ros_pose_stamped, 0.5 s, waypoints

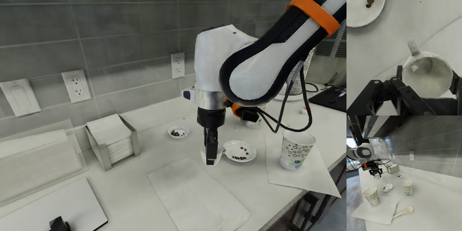R 482 187 92, 0 -1 -100, -67 74 0, 63. Camera 221 532 456, 68 -56 -47, -66 -75 -5
pose: {position: {x: 0.4816, y: 0.1866, z: 0.0918}, orientation: {x: 0.361, y: -0.933, z: 0.002, w: 0.003}}
gripper: {position: 0.0630}

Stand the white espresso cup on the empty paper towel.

pose: {position: {x: 0.4924, y: 0.2540, z: 0.0632}, orientation: {x: 0.363, y: -0.932, z: 0.001, w: 0.001}}
gripper: {position: 0.0232}
